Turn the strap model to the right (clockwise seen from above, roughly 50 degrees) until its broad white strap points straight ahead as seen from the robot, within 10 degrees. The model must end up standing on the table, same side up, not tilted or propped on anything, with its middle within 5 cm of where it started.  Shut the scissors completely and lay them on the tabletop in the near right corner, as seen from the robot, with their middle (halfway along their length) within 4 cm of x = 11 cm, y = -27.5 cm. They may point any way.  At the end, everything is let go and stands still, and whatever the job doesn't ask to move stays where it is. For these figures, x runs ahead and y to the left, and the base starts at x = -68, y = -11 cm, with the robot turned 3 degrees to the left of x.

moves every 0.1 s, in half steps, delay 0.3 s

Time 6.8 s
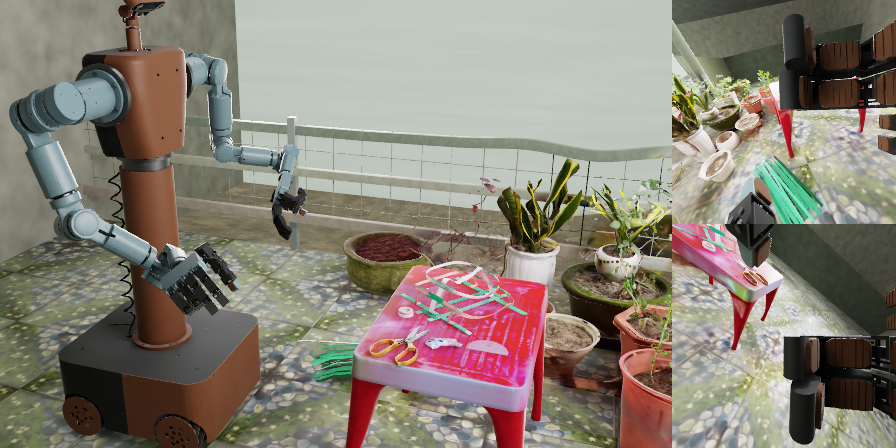C520 R435678611569572504504490599145e344644646 L470697809588547505501509400147e399649850 E500556

Re500504500 Le503502501
Re500504500 Le502502499
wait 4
L502502499e502500499
L505500496496498501500e504500499
L508496493490496501500e507500496
L512496490485496500500e510500493
L517494488484494501500e512500492
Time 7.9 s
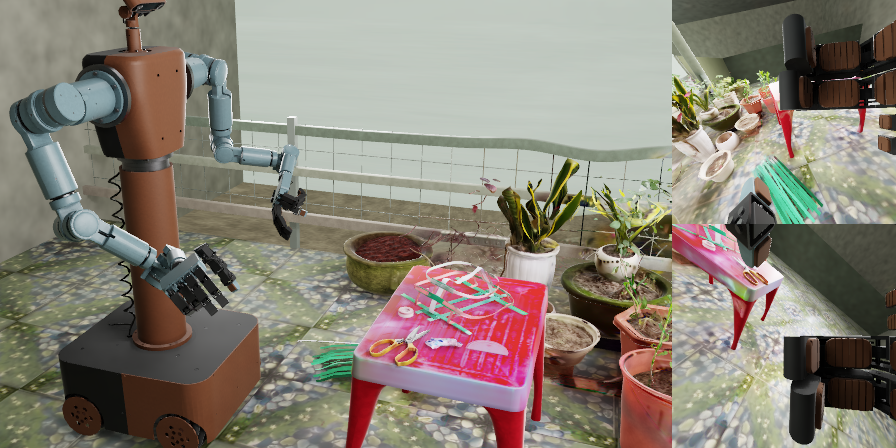C520 R434678611569572504504491599145e344645646 L470697809588548505501508400147e399649850 E500556

L520490485480490502500e515500489
L524488484475488502500e517498486
L528486483473488502500e520498485
L532482481469486502500e524496484
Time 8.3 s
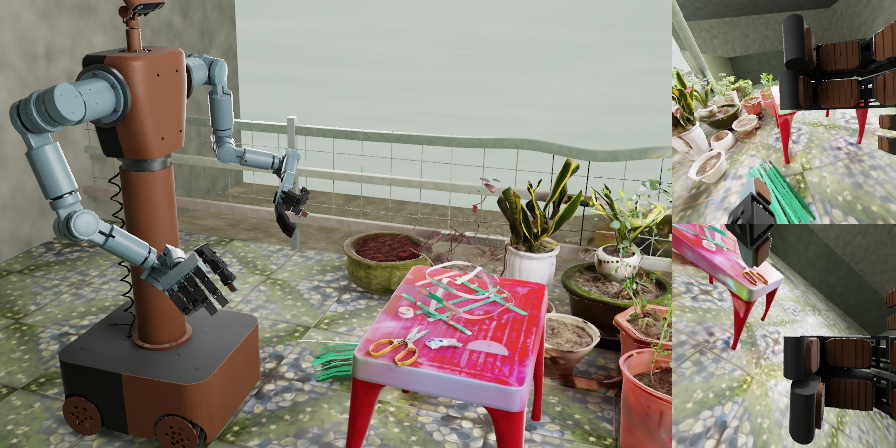C520 R434678611569572504504491599145e344645646 L475695806587549503507493401147e403649848 E500556

L536478482466482500500e524496482
L539478485465480503500e526494481
L542476487463478501500e527492481
L544476488463474501500e527492479
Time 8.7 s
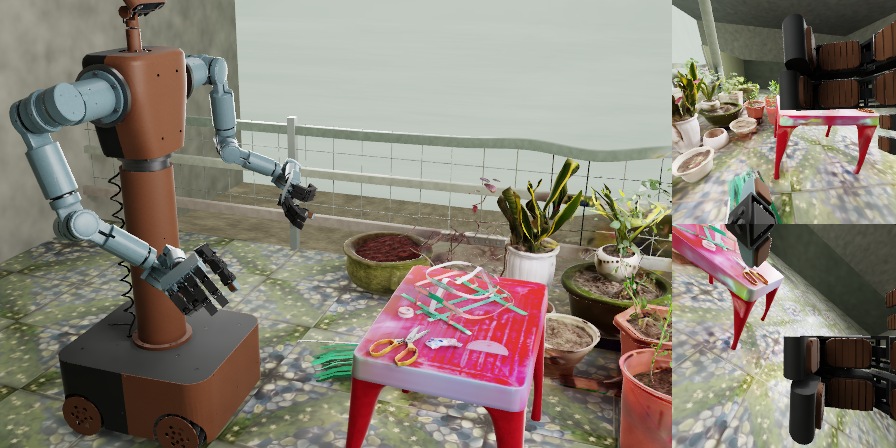C520 R434678611569572504504491599145e344645646 L481691802587550501517472406147e407648845 E500556

L544478492461472504500e529490478
L542478495461470504500e533488477
L543480497461468504500e533486477
L542486499462468506500e536484480
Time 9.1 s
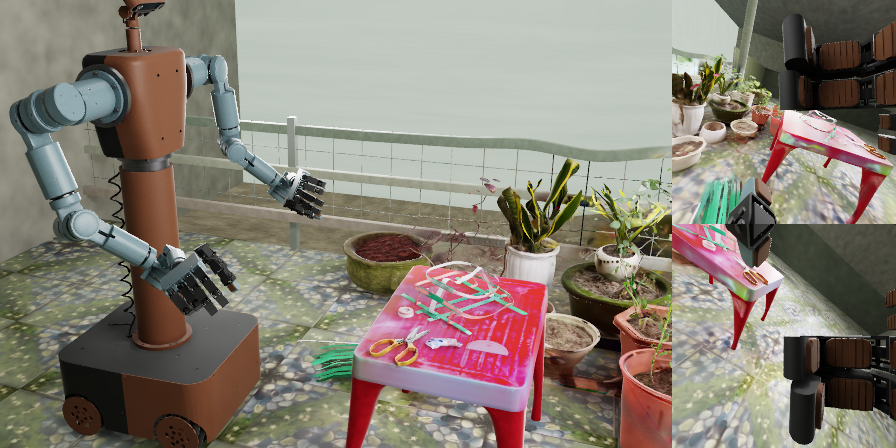C520 R434678611569572504504491599145e344645646 L492685800586552505537445426147e413646840 E500556

L538490500463466510500e533484479
L532494500464464512500e527484474
L524502496466464513500e531480478
L519508494469466516500e533478477
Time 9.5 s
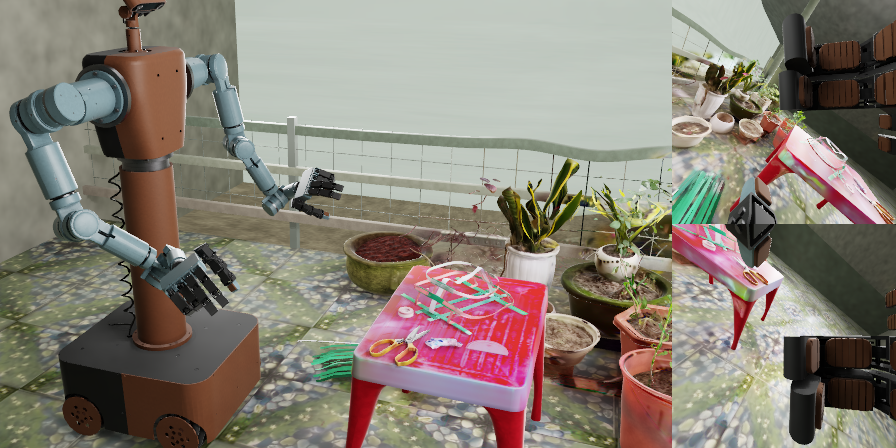C520 R434678611569572504504491599145e344645646 L500682801581558512557430457146e420642835 E500556

L510514486471468520500e531480478
L503516484472468524500e531476478
L495518478474470525500e528476476
L486520469479474526500e525478479
